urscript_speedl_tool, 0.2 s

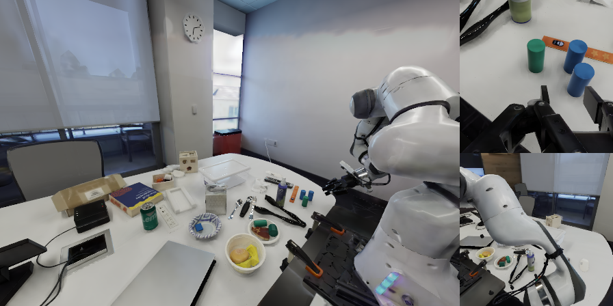R 579 514 805, -77 62 15, 19 0 98, 43. Camera 611, 1 34 94, 100 -4 0

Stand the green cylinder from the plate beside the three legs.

speedl(in_tool([0.088, -0.119, -0.019, 0.08, -0.57, -0.15]), a=5)
rq_move(134)
